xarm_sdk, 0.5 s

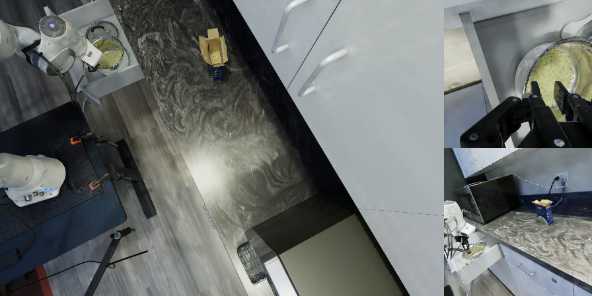R 368 372 -28, -2 30 -95, 29 91 29, 24. Camera 577 -409 897, 10 18 -98, 88 -48 0
arm.set_servo_cartesian([367.9, 372.3, -28.3, 163.3, -6.3, 164.3])
arm.set_gripper_position(231)

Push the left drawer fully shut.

arm.set_servo_cartesian([255.0, 396.0, 9.0, 157.8, -32.3, 154.0])
arm.set_gripper_position(1)
